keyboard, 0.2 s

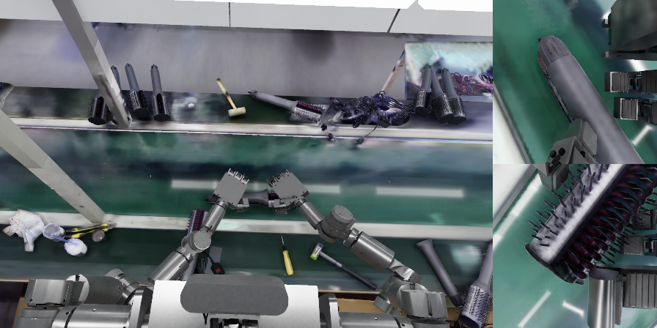R 171 1186 503, 9 100 -2, 4 -2 -100, 84, tips -59 -42 149, -87 -146 147, -51 -145 140, -6 -90 63. L -20 1180 512, -4 100 -3, 0 3 100, 29, tips -56 89 122, -63 131 123, -32 137 121, -11 105 33. Camera 1227, 2 87 48, 100 -2 0

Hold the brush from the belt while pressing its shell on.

R> x34 L> f2 x2
